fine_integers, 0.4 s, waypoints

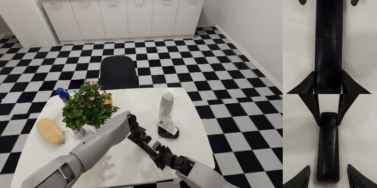R 431 -14 31, 49 55 -67, 75 -66 1, 55. L 499 62 14, -27 -32 -91, -76 65 0, 38. Base. Camera 159 59 862, 66 0 -75, 0 -100 0
43084,-1437,3058,-23751,-10742,-10542,5472,49906,6214,1378,11386,-24880,2504,3769,0,0,0

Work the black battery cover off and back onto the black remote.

43259,-1248,2175,-23751,-10742,-10542,4993,49888,6314,1377,11345,-24902,2483,0,0,0,0
